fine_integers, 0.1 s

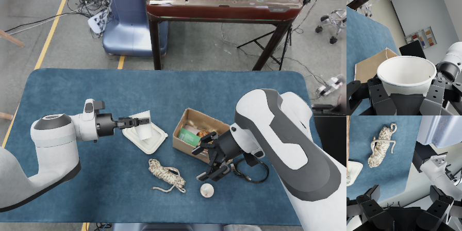R 349 -123 244, -36 69 -63, -90 -9 42, 85. L 496 48 236, 21 -96 -17, -38 -24 89, 63. Camera 252 -42 870, 39 -1 -92, 2 -100 1
34928,-12312,24362,-17931,19618,12215,8485,49636,4827,23633,17496,-1985,4750,6290

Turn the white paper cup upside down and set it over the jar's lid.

35796,-11283,25308,-15908,20564,14053,8500,46906,2429,25080,16953,-1147,2947,6300
